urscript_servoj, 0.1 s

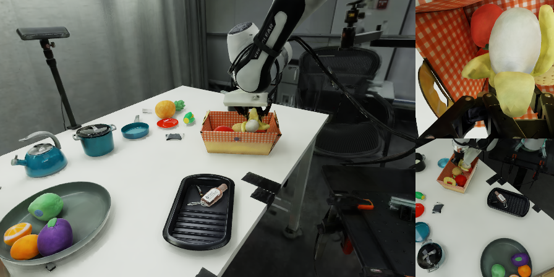R joints 0 32 -41 -123 -2 150 70, 407 -425 94, -19 -30 -93, 96 -26 -11, 41. Camera 461 407 472, 13 -87 -48, -99 -13 -3
servoj([0.0061, 0.5557, -0.7175, -2.1397, -0.0267, 2.6149, 1.2287])
rq_move(138)

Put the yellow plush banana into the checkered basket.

rq_move(235)
